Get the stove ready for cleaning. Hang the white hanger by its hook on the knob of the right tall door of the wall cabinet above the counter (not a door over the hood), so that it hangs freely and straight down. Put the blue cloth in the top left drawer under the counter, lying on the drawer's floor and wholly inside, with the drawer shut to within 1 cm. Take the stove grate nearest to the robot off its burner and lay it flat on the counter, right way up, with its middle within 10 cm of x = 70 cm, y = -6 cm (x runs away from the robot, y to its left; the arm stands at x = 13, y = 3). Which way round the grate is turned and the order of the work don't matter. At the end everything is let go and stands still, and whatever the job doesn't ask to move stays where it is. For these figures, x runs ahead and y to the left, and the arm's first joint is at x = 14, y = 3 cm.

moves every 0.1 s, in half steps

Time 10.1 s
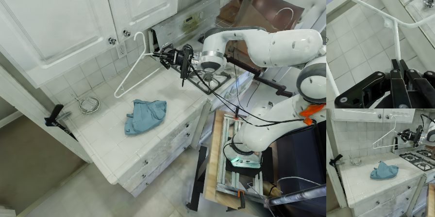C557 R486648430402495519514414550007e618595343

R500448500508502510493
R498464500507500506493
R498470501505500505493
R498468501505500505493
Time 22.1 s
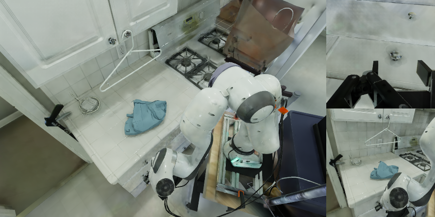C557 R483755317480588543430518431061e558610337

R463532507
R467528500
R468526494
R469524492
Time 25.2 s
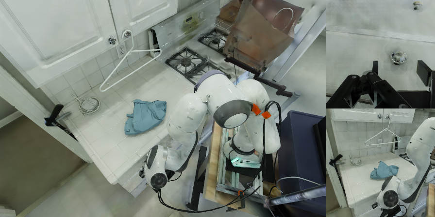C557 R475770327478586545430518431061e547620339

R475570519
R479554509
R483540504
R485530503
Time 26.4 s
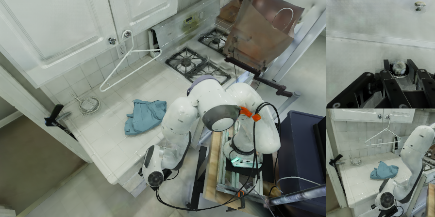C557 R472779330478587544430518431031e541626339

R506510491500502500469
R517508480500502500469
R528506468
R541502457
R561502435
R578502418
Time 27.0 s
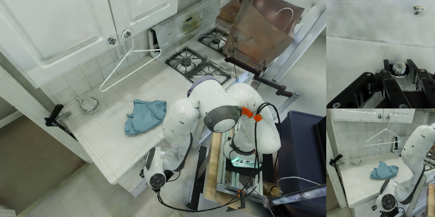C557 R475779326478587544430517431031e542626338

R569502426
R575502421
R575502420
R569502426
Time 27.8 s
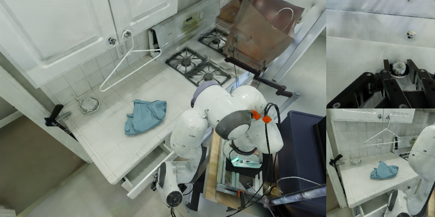C557 R491779309477586545430517431031e546623329

R581502413
R573502421
R578502418
R581502415
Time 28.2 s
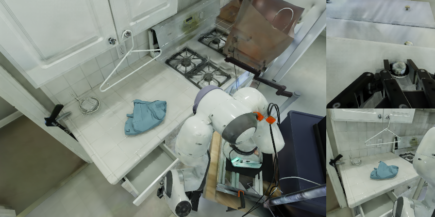C557 R500779301477586545430517431031e547622325

R572502423
R575502420
R578502416
R570502422
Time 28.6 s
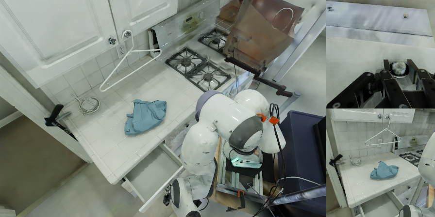C557 R508779292477586544430517431031e549622320

R575502420
R573502421
R570502424
R554502441
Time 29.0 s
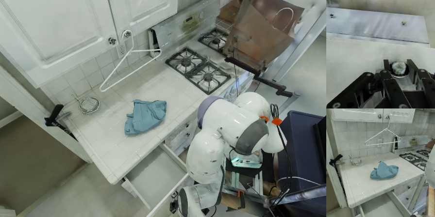C557 R516779283476587544430516430031e551622316

R548502446
R542502453
R540502456
R537502460
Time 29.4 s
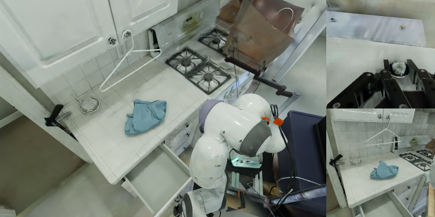C557 R520779279476587544430516430031e552622314

R534502461
R534502463
R532502462
R532502462
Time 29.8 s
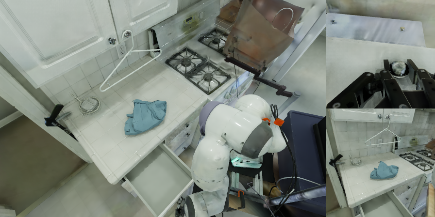C557 R523779277476587543430516430031e552622312

R532502462e509508473
R528502468e508506475
R523502473
R518502478
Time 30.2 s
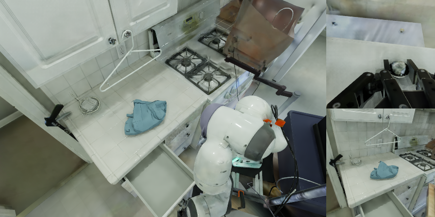C557 R525779274476587543430516430031e553622311

R513502482
R512502486
R509502488
R507502489
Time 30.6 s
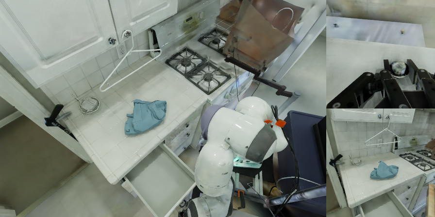C557 R526779273477587544429516431031e553623310

R503502495
hold
hold
R496502501
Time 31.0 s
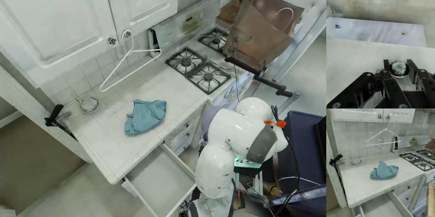C557 R527779272479587545429517432031e554623309

R496502501
R496502501
R496502501
R496502501
R496502501
R496502501
R496502501
R496500499500498500534
R497496497500498500534
R497496497500498500534
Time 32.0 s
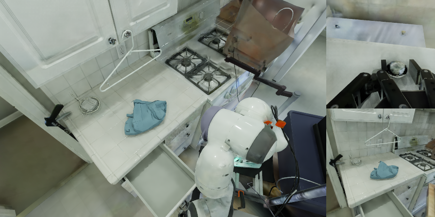C557 R526779271478587544429517432043e553623309

R501496502500500500526
R514472495502500500525
R522446485502500500516
R527412474502500500517
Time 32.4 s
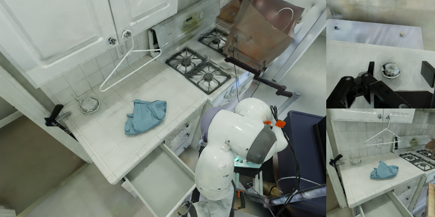C557 R527777268480588544429518432073e554623309

R528382470501500502510
R516358494501502504514
R505346520499502504505
R485346568497506503505
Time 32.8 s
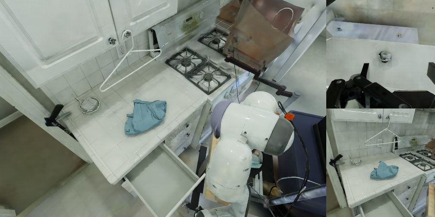C557 R529763260481588543429517432087e560616311

R471352610497508503500
R477394610499506506500
R477400620497506505500
R483402619495508505500
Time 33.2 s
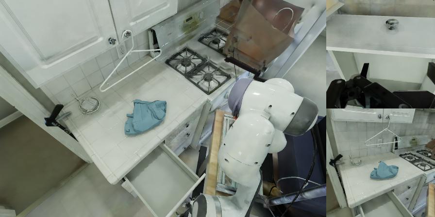C557 R523745269483589542427517434087e573604321

R477394628491508504500
R469382636490510506500
R479410612494506509500
R475416618494508509500
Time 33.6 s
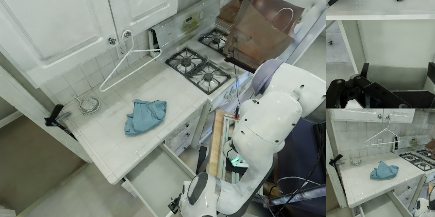C557 R518731282486591538424515437087e589597328

R474422623494508509500
R469430626492510506500
R467436626492510506500
R471444619492510506500
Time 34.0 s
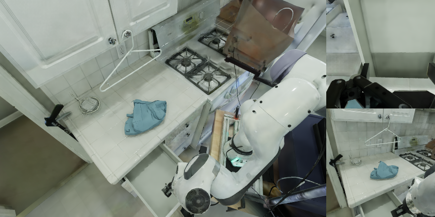C557 R511718297487593535422512439087e602594333

R486464591494508507500
R484470589494506507500
R482474590495508505500
R477472602495508505500
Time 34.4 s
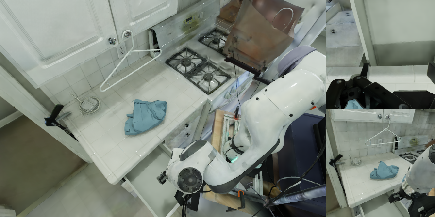C557 R506713307487593533420510441087e607594335

R483478586495508505500
R481480588495508505500
R478482589495508503500
R472480596495510503500
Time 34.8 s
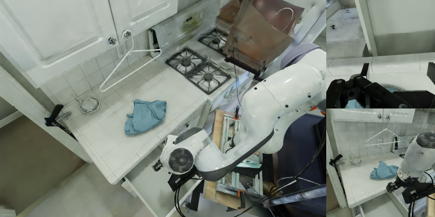C557 R501709317488594531418509443087e608594337

R478484581495508503500
R474484582495508503500
R471486584493508502500
R465486592493510502500
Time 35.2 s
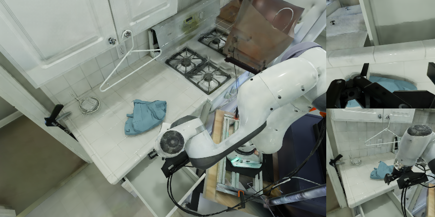C557 R495706328489595529417507445087e607594338

R473490578493508502500
R470494579493508502500
R466498580493508502500
R460500589494510501500
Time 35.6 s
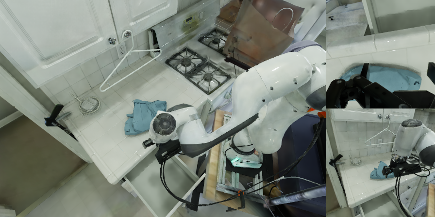C557 R490703338489596527415505447087e606594340

R467502574496510501500
R465504576496510501500
R463502577494508501500
R458500587494510501500
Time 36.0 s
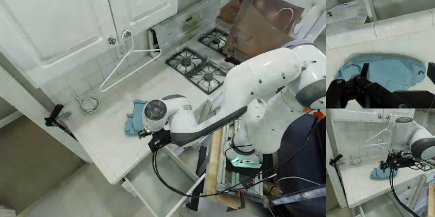C557 R484702348490596525414504449087e601594341

R467500574494508501500
R465502578494508501500
R462502579494508501500
R458498589494510501500
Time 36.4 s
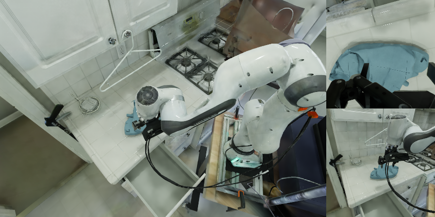C557 R478701358491597522413503452087e596594343

R467500574496508501500
R466500578496510501500
R464500580496510499500
R463498586494510499500
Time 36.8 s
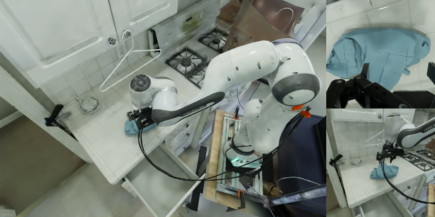C557 R471700368491598520411501454087e590596345

R471500575496508499500
R477502570497508497500
R483502560497508497500
R487500552497508497500
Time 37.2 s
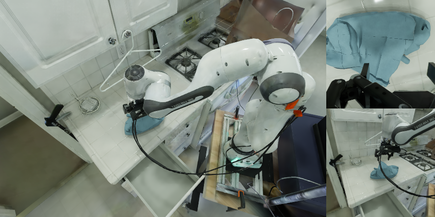C557 R465699377490598518410499456087e584597347

R492500550497508495500
R497500545497508495500
R501500539497508495500
R504500536497506495500
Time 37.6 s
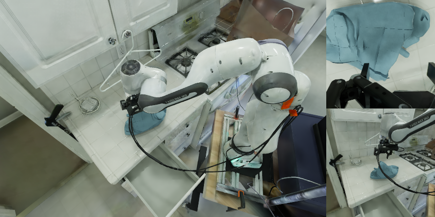C557 R462699381491598517410499457087e581598348

R506502534499506496500
R508502533499506496500
R508502533499506498500
R512502528499506498500
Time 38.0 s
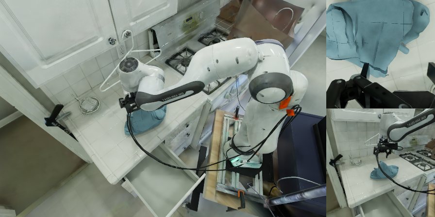C557 R461698384491598516410499457087e579599349

R515502524499506498500
R518502521499506496500
R519504517499506496500
R519504517499506496500
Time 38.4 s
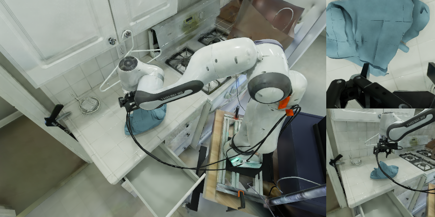C557 R460698384491598516409499458087e578599349

R519504517499506496500
R517502514
R512500509
R507500504
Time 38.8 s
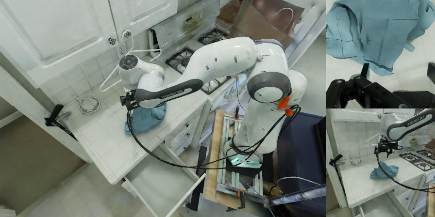C557 R462699387493599516409501459087e578599350

R504498499
R503498497
R503498497
R503498497
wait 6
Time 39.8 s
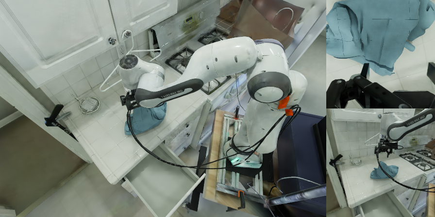C557 R462698387494599516408500460087e578599350

hold
hold
hold
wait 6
R496528509
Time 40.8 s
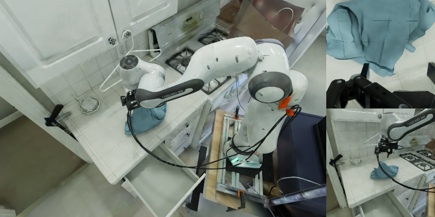C557 R463699386494599516408501460087e579599350

R494554517
R489580526
R481600535
R477604542
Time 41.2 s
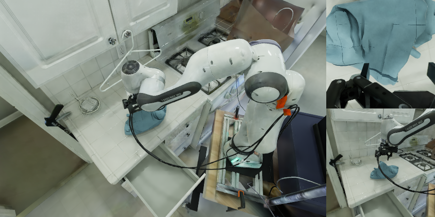C557 R464708387495599515408501460087e576600350

R475602541
R476590537
R477578534
R481554528
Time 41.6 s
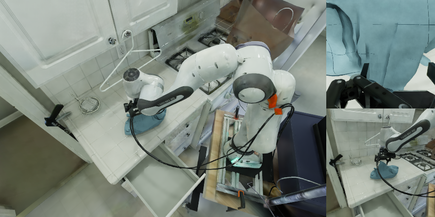C557 R463720390495599515408501461087e570603352

R481544526503496505500
R484538525503496505500
R486536525503496505500
R486534525
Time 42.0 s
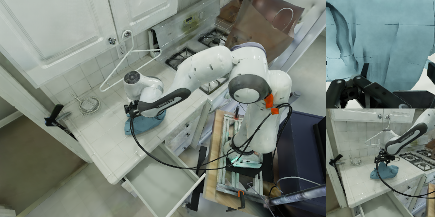C557 R462725391494599515408501461087e567605353

R486534523
R486532523
R486532523
R488532524
